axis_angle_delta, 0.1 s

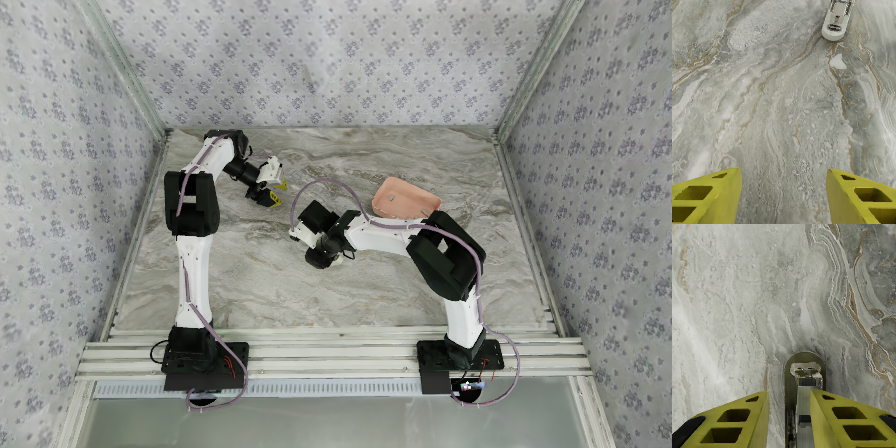R 260 42 37, 18 32 -93, 87 -49 0, 22. L 443 149 63, -15 -73 -66, -98 20 0, 45. Camera -172 -6 948, 50 0 -86, -1 -100 0

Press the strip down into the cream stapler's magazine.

right position: -0.2 -0.2 -0.2; rotation: -0.74 0.65 0.18 0.9; gripper: 2.2
left position: 0.0 0.0 0.0; gripper: 4.5
